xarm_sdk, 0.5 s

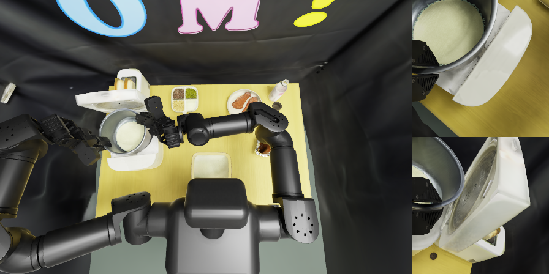R 389 312 277, 41 71 -57, 57 -69 -45, 11. L 263 465 256, 3 -4 -100, -63 78 -5, 12. Camera 152 7 1029, 19 2 -98, 0 -100 -2
right.set_servo_cartesian([389.4, 311.5, 277.2, -142.0, -43.4, 11.0])
right.set_gripper_position(85)
left.set_servo_cartesian([262.7, 465.1, 255.7, -177.1, -0.2, -141.0])
left.set_gripper_position(95)

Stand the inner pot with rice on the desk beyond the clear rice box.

right.set_servo_cartesian([386.1, 291.9, 286.4, -142.2, -43.4, 10.7])
right.set_gripper_position(0)
left.set_servo_cartesian([261.5, 446.6, 266.6, -176.9, 0.0, -141.6])
left.set_gripper_position(0)
